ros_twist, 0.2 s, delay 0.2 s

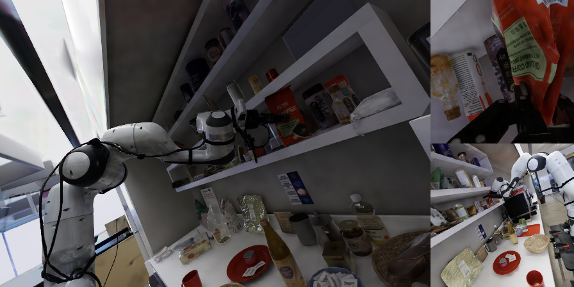R 771 -285 600, 78 -51 -35, 62 71 34, 21. Camera 141 -663 557, 58 81 10, 76 -49 -43

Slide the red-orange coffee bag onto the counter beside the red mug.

twist: {linear: {x: -0.132, y: 0.067, z: -0.002}, angular: {x: 0.00, y: 0.00, z: 0.00}}
gripper: {position: 0.000}
